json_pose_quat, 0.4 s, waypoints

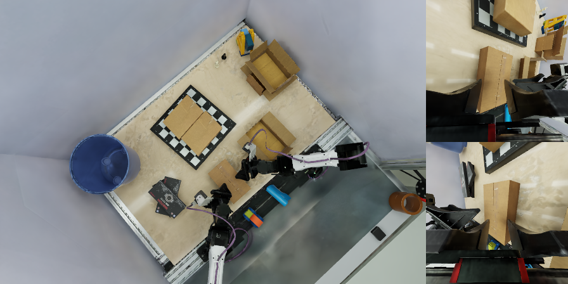R 183 -4 93, 54 61 -58, 4 -71 -70, 47. L 186 115 96, 69 -37 -62, 13 -77 62, 55. Camera 276 84 1353, 8 -7 -99, -66 -75 0
{"right": {"position": [0.183, -0.004, 0.093], "rotation": [0.371, -0.885, 0.090, -0.265], "gripper": 0.047}, "left": {"position": [0.186, 0.115, 0.096], "rotation": [0.281, 0.881, 0.183, 0.334], "gripper": 0.055}}

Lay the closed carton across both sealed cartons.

{"right": {"position": [0.187, -0.006, 0.101], "rotation": [0.381, -0.879, 0.104, -0.269], "gripper": 0.048}, "left": {"position": [0.188, 0.120, 0.098], "rotation": [0.272, 0.878, 0.193, 0.343]}}
